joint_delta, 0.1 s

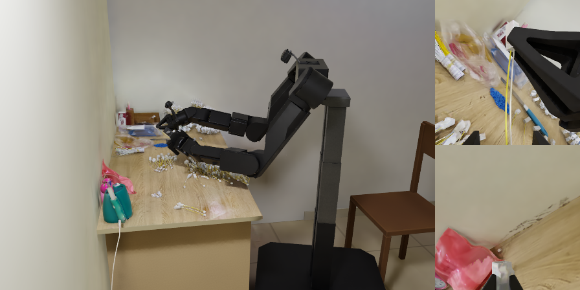R joints -37 -1 5 -65 -45 0 36, 672 -88 187, 84 47 -25, 20 -72 -67, 8. L joints 33 0 -23 58 57 -20 -20, 605 -44 149, 68 -73 -3, -53 -52 67, 33. Camera 123 1777 798, 13 -93 -34, -99 -14 0

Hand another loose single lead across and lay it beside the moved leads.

R500500500500500500500492 L519514496462495490510499
